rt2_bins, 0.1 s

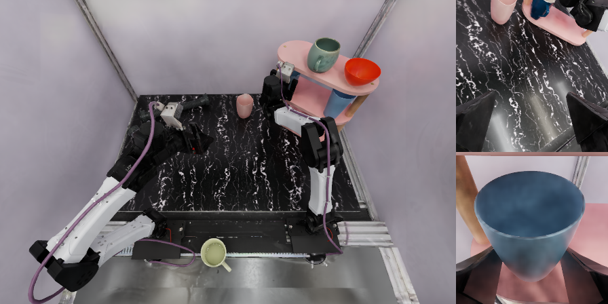R 574 -251 239, 77 -64 -1, -64 -77 1, 68. L 246 115 311, 76 -57 -29, -44 -80 41, 87. Camera -136 21 855, 51 0 -86, -2 -100 -2

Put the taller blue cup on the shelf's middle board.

0 128 128 128 128 128 128 117 128 128 128 128 128 128 0
